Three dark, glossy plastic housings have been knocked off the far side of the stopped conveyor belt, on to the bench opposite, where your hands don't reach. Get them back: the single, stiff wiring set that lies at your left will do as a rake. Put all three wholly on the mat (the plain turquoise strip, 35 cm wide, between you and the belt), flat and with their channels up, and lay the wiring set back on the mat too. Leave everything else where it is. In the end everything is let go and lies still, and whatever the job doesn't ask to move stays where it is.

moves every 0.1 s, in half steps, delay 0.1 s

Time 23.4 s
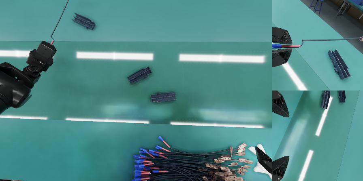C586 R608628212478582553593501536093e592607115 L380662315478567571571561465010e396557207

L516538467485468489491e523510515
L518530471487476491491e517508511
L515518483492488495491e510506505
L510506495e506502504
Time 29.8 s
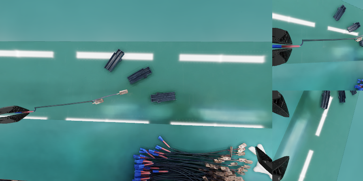C586 R608628212478582553593501536093e592607115 L374639232554584511502512401007e367540166

L489550449502508494493e486558471
L481576419501506492493e485586455
L475594387499504492493e488598437
L475606355497502492493e495604422
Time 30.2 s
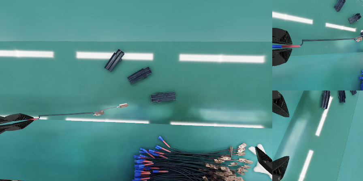C586 R608628212478582553593501536093e592607115 L370652216557582508495513401007e366553158

L479608331494498492493e505600416
L488604308490494495493e514592409
L495590298486490495493e522578402
L506568313486490495493e527564414
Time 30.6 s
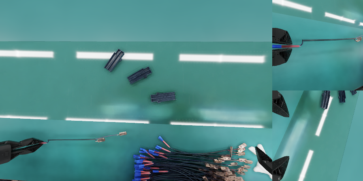C586 R608628212478582553593501536093e592607115 L368673179561579502496506400007e367570143

L513548351488492495493e526548436
L510528405492492497493e518530461
L504512462e507512486
L500502494
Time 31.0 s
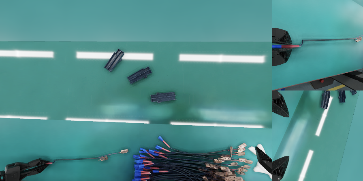C586 R608628212478582553593501536093e592607115 L370679158563578500501500400007e371577132

hold
hold
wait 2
L500498498500500500540
L500496498500500500540
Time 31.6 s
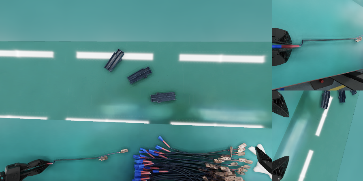C586 R608628212478582553593501536093e592607115 L370679158563578500501500400012e370575132

L500454500500500500540
L500410502500500500540
L517412515496494500532
L526436524496490500522e493404460
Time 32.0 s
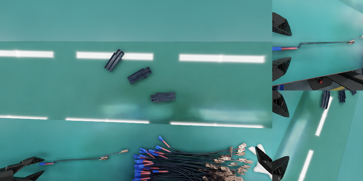C586 R608628212478582553593501536093e592607115 L370670159562578502503500400066e367563129

L542428557496480502510e510404431
L529450544500486504500
L515474519
hold
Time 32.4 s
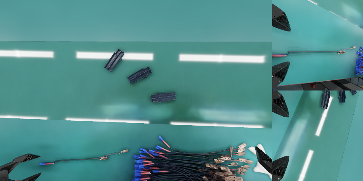C586 R608628212478582553593501536093e592607115 L375661166561579507511500401076e368551122

hold
hold
L497502510500498500500e498502506
L497504540502494500500e493506520
L497508586508488499500e488510539
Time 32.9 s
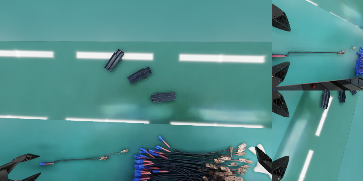C586 R608628212478582553593501536093e592607115 L375661169560579509514500401076e367551124

L502510630512484497500e486516557
L504512664512482497500e485522575
L512512694514478497500e486522593
L522508717516474497500e491522607
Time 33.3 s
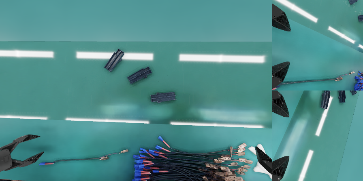C586 R608628212478582553593501536093e592607115 L375663207559576528532510406076e365555140

L535506728514472495500e499522618
L549502735510470493500e510522628
L567504734506470494500e523520635
L584502725504470494500e535514640
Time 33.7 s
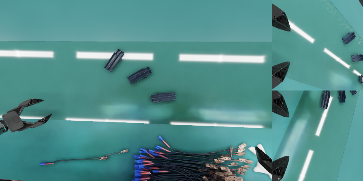C586 R608628212478582553593501536093e592607115 L382664249553571545553514416076e367558161

L601500710500472496500e549506641
L616504685496474498500e563502636
L634506660492478499500e574500630
L644508629488480499500e586496619
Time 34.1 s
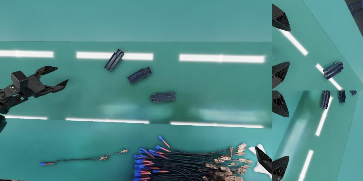C586 R608628212478582553593501536093e592607115 L403665287544572554570510430076e378560188

L653508601486482501500e593490606
L657510570482486505500e596486594
L653510542480490507500e597486580
L646506521482494507500e594484566
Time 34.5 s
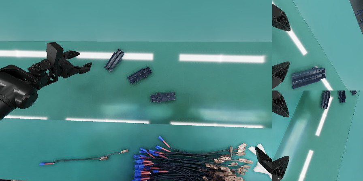C586 R608628212478582553593501536093e592607115 L436668303535580549580502440076e398557208

L630504504484496507500e588484553
L610506491485498509500e579486541
L589504484487500509500e566490530
L567500488490502507500e547492519
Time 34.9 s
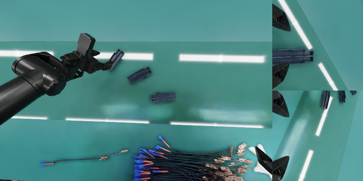C586 R608628212478582553593501536093e592607115 L456669300529587540581500441076e411555216

L540498493e529494510
L516498499e512496505
hold
hold
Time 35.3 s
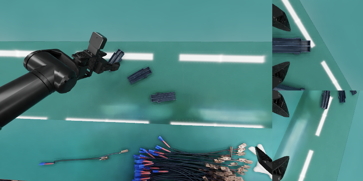C586 R608628212478582553593501536093e592607115 L459669300528588539581500441076e415555218

hold
L502498502
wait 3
L500520500e508514501
L502556500500502500500e522544503
L499572492498504500500e526554500
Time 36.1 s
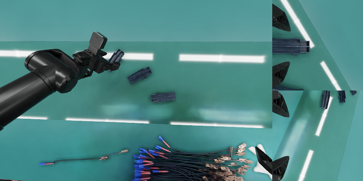C586 R608628212478582553593501536093e592607115 L460673301529587540580501440076e416557218

L497548490e516534499
L498514498
hold
hold
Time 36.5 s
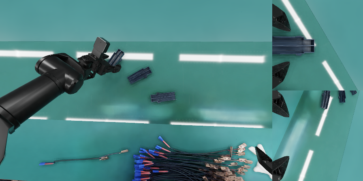C586 R608628212478582553593501536093e592607115 L460679300529588539580500439076e419562218

hold
L500500500500500500460
L500500500500500500460
L500500500500500500460
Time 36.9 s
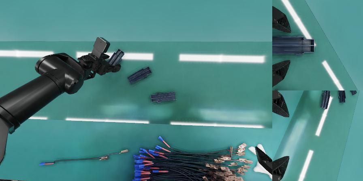C586 R608628212478582553593501536093e592607115 L460679300529587539579500439048e419562218

L500500500500500500460
L500500498500500500460
L500500498500500500460
L500500500500500500460
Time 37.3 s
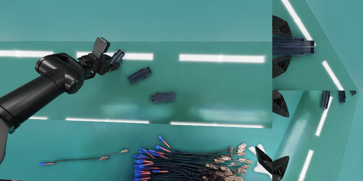C586 R608628212478582553593501536093e592607115 L460679300529587539579500439045e418560218

L500456500
L498412500
L473396482502516500490
L451410451502532498490
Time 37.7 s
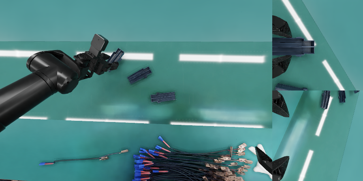C586 R608628212478582553593501536093e592607115 L458664296533587536574500432045e410550215

L429428426498536500490
L431426428500534500490
L436422432502536500490
L435424430500536500490
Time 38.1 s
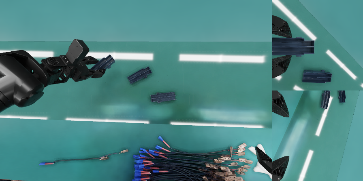C586 R608628212478582553593501536093e592607115 L446651283540588527555500417045e396538206

L436424432500536500490
L436424432500536498490
L460454462502518498490
L485484491
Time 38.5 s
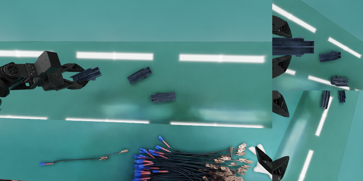C586 R608628212478582553593501536093e592607115 L435639271545588517535500406045e385530196

hold
hold
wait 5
L488500503e498502498
L461500511506502500490e487508487
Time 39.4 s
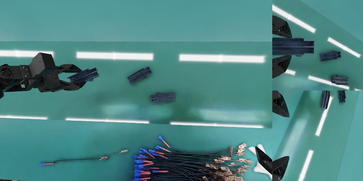C586 R608628212478582553593501536093e592607115 L435638271545587518535500406045e383530193

L419504517512502501490e472516470
L380512510516500503490e457526453
L355522491516502503490e450534439
L341538460514506503490e447544429
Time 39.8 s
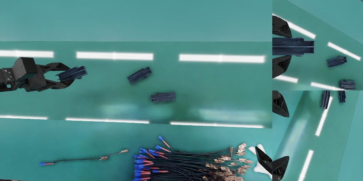C586 R608628212478582553593501536093e592607115 L415640273545585526531512406045e376535185

L337560422508510505490e449554421
L348580381501514508490e455560415
L372596348494518506490e462566412
L403604322488520503490e473568416
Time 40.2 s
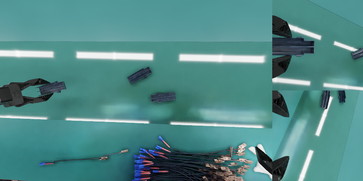C586 R608628212478582553593501536093e592607115 L386654251544587523518516403045e368546169

L432606306484520501490e481566421
L460598308482522497490e490560431
L486578337484516493490e499538458
L489560362482516497490e500528470
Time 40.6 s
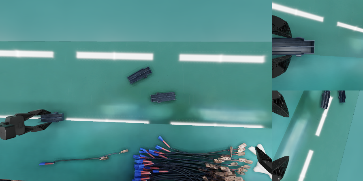C586 R608628212478582553593501536093e592607115 L377674212548588505502504400045e365558156

L496540406488512499490e500532466
L498524442494508498490e500530466
L500516464496504498490e500526468
L499508484e500524470
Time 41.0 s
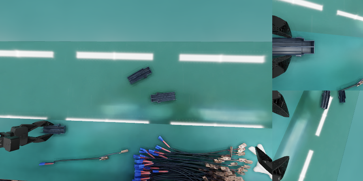C586 R608628212478582553593501536093e592607115 L376677203548588500498501400045e365558155

L500504494e500522470
Le500522470
Le500520472
Le500520472
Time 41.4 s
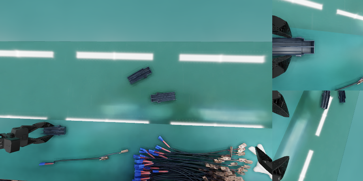C586 R608628212478582553593501536093e592607115 L376678203549587500498501400045e365559155

Le500518472
Le500518474
Le500518474
Le500518474
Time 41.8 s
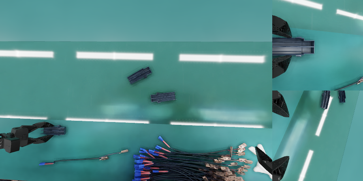C586 R608628212478582553593501536093e592607115 L376678203549587500498501400045e365559155

Le500516474
Le500516474
Le500516476
Le500516476
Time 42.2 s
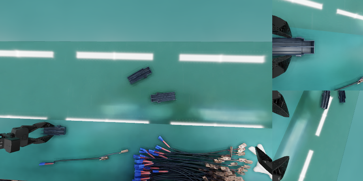C586 R608628212478582553593501536093e592607115 L376678203549587499498500400045e365559155

Le500516476
Le500516476
Le500516476
Le500516476
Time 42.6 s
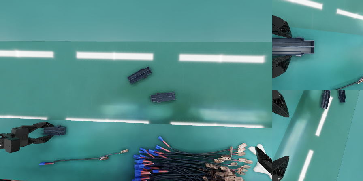C586 R608628212478582553593501536093e592607115 L376678203548587499498500400045e365559155

Le500516476
Le500516476
L500498500500500500532
L500496500500500500532
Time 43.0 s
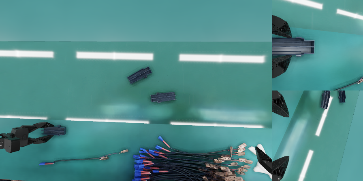C586 R608628212478582553593501536093e592607115 L376678203549587499498500400046e365557155

L500452502500500500529
L498410502500500502514
L494432500
L498478496e499482492
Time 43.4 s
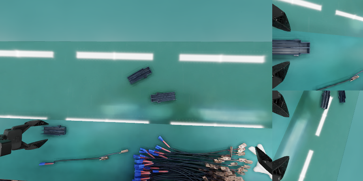C586 R608628212478582553593501536093e592607115 L376666204548588500498501400076e364550155

L502500496e499508490
hold
hold
hold
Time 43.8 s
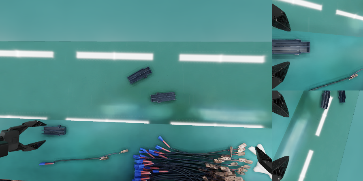C586 R608628212478582553593501536093e592607115 L376667203548588499498500400076e364548154

hold
hold
hold
hold
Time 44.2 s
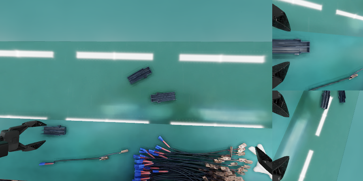C586 R608628212478582553593501536093e592607115 L376666203548588499498500400076e364548154

L506502508502498498500e500506500
L524510531506492494500e500516500
L548516563509482489500e500528500
L572520594513474487500e502538504
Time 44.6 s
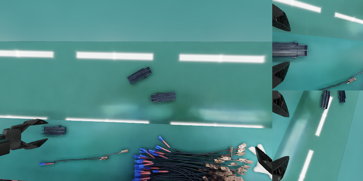C586 R608628212478582553593501536093e592607115 L380668209551586505505504400076e364551154

L598516618515470483500e505546510
L621512633513468477500e507556520
L639502641512468475500e512560531
L657490640508472475500e517554545
